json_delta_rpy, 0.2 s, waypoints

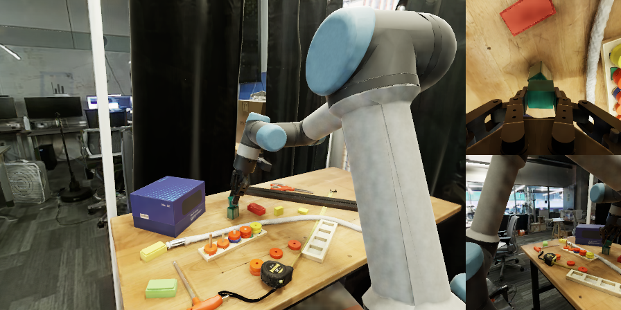R 648 -23 76, 12 29 -95, -92 39 0, 32. Camera 6 459 441, 78 -58 -25, -60 -80 -1

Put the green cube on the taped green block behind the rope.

{"arm": {"position": {"x": -1.6, "y": -2.4, "z": -4.8}, "rotation": {"roll": 0.0, "pitch": 0.0, "yaw": -0.2}, "grip": 0.00}}
